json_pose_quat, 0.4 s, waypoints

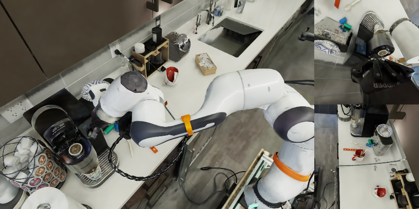R 636 426 361, 47 34 -82, -61 79 -2, 0. Camera 187 525 999, 43 -44 -79, -72 -69 -1
{"arm": {"position": [0.636, 0.426, 0.361], "rotation": [0.288, -0.308, 0.902, 0.088], "gripper": 0.000}}

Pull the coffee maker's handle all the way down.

{"arm": {"position": [0.690, 0.394, 0.389], "rotation": [0.379, -0.459, 0.765, 0.246]}}
